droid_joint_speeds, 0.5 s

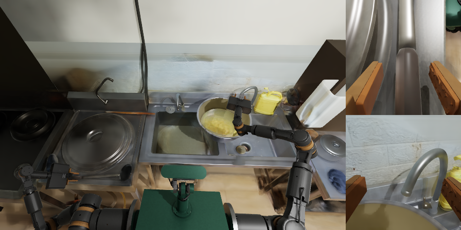R joints 35 66 135 80 13 -61 -54, 760 -396 558, 94 -30 -18, -31 -95 -1, 55. L joints -100 -43 40 -99 -93 117 93, 270 664 281, 24 -61 -76, -97 -10 -23, 35. Camera -107 23 1381, 64 3 -77, 4 -100 -1

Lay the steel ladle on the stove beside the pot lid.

[0.00, 0.00, 0.00, 0.00, 0.00, 0.00, 0.00, 0.26, -0.11, 0.28, -0.19, 0.07, -0.29, 0.22, -0.27, 0.51]
